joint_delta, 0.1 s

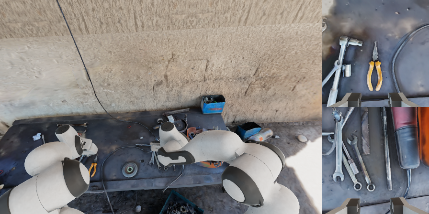R joints 14 14 21 -129 -8 141 93, 444 1 172, 0 0 -100, -13 -99 0, 33. L joints 30 6 -3 -136 0 142 74, 449 532 189, 0 0 -100, -4 -100 0, 29. Camera -45 29 1133, 68 0 -73, -4 -100 -3

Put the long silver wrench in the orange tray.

R532582488579463497555496 L496508502504502504493499
